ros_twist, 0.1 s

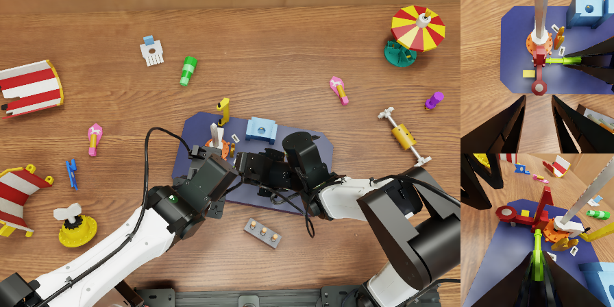R 288 10 41, 30 78 -55, 95 -19 25, 14. L 231 87 85, 42 -8 -90, -20 -98 0, 39. Camera 30 36 886, 33 -1 -94, -2 -100 0

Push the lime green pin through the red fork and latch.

right_twist: {linear: {x: 0.003, y: -0.008, z: -0.010}, angular: {x: -0.02, y: 0.03, z: -0.04}}
right_gripper: {position: 0.013}
left_twist: {linear: {x: 0.000, y: 0.000, z: 0.000}, angular: {x: 0.00, y: 0.00, z: 0.00}}
left_gripper: {position: 0.040}
